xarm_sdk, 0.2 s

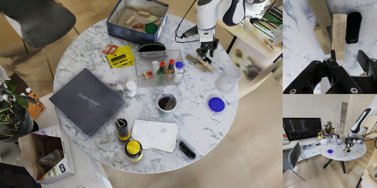R 416 56 68, -1 36 -93, -99 14 7, 46. Camera 1200 360 1094, -30 -33 -89, -74 67 0
arm.set_servo_cartesian([416.0, 56.0, 67.8, 175.9, 20.5, -99.6])
arm.set_gripper_position(443)

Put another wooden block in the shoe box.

arm.set_servo_cartesian([426.3, 57.0, 63.9, 176.4, 20.8, -99.8])
arm.set_gripper_position(441)
